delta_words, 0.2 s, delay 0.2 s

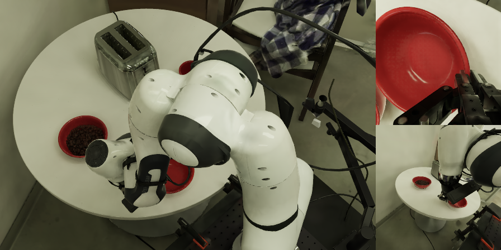R -133 1232 544, 27 95 19, -75 33 -57, 8. Camera 1295, 0 85 52, 100 1 0

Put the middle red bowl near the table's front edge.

R left 7 down 6 away 5 tipaway 1 close 8
